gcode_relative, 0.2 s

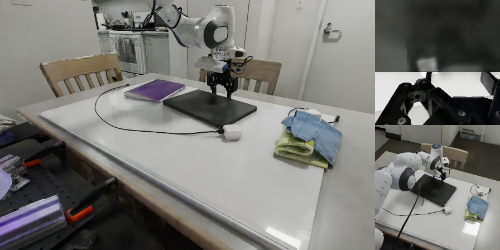R 799 -52 9, 9 -1 -100, 16 99 1, 78. Camera 43 -451 312, 70 55 -46, 61 -79 -1

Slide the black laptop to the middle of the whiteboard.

G91 G1 X-22.1 Y10.1 Z0.2 A-0.2 B0.1 C2.2 S77.7
